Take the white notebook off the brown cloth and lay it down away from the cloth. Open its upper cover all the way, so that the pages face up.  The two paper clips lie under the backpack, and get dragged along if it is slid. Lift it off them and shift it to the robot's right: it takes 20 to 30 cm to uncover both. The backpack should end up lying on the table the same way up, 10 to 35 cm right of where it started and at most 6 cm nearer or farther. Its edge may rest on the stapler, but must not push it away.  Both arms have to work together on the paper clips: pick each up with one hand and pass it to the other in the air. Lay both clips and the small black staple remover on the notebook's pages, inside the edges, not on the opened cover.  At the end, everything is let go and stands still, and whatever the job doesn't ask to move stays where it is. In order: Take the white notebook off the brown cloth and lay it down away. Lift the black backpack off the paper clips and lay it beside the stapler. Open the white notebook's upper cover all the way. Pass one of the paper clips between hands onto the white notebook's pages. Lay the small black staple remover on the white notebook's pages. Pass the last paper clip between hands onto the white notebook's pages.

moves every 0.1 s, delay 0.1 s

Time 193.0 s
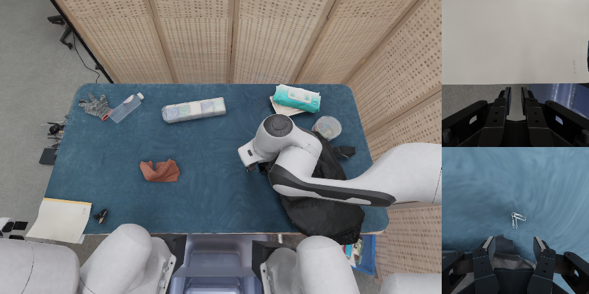C569 R536695307500600500461500592052e614576239 L338713231531595490595469497016e391560240

L504499498
L502499500
hold
hold
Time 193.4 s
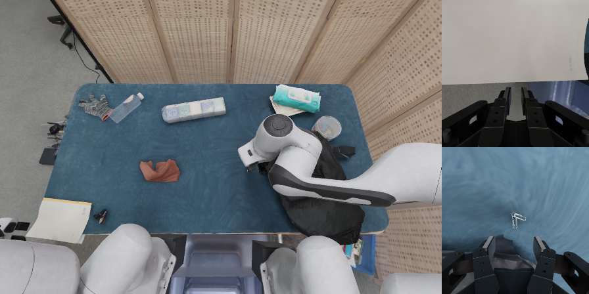C569 R536695307500600500461500592052e614576239 L339713231531595489595469496016e392560240

hold
hold
hold
hold
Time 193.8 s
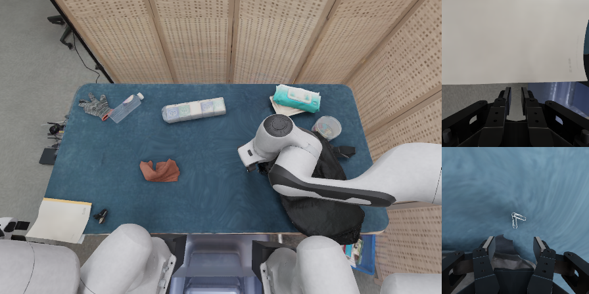C569 R536695307500600500461500592052e614576239 L339712231531595489595469497016e392560240

L498501502500501500500
L497501505500503500500
L496501507500504500500
L495501509500505500500
L496501510500504500500
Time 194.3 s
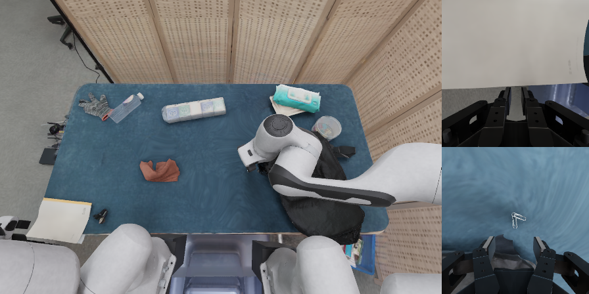C569 R536695307500600500461500592052e614576239 L339713232530595489595469495016e392560240

L496500510500503500500
L496495512
L496489513
L497483516501501500500
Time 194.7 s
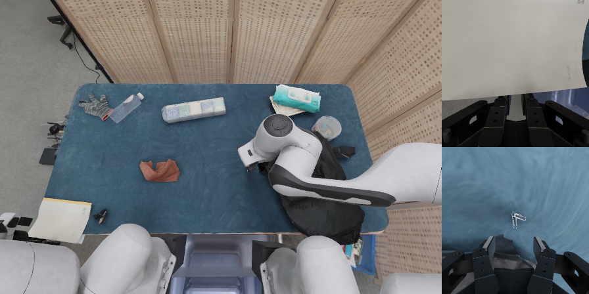C569 R536695307500600500461500592052e614576239 L339713234530595488595469493016e392560240

L498479518
L501477520506500498500
L503477522510500497500
L504477524515500497500
